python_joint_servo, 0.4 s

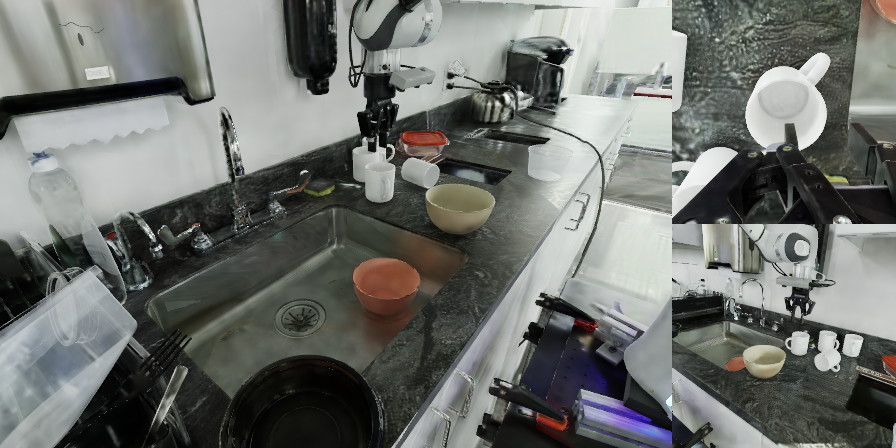R joints -12 22 -1 -98 2 120 -16, 641 -151 301, 0 1 -100, 1 100 1, 41. Camera 152 579 570, 57 -66 -49, -76 -64 -3
arm.servo_j([-0.216, 0.385, -0.020, -1.712, 0.031, 2.101, -0.272])
arm.gripper.move(0.041)

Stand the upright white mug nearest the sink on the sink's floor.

arm.servo_j([-0.227, 0.414, -0.008, -1.683, 0.015, 2.098, -0.251])
arm.gripper.move(0.042)
